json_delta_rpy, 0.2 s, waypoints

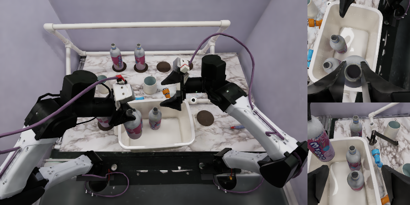R 228 -19 332, 8 98 -19, 100 -8 0, 92. L 127 92 360, 21 -86 -47, -97 -25 2, 26. Camera -112 25 855, 49 -1 -87, -2 -100 0

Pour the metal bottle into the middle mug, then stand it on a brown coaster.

{"right": {"rotation": {"roll": 0.0, "pitch": -0.1, "yaw": 0.0}, "grip": 1.00}, "left": {"position": {"x": 37.3, "y": -21.9, "z": 46.7}, "rotation": {"roll": 0.6, "pitch": -1.0, "yaw": -2.7}, "grip": 0.21}}
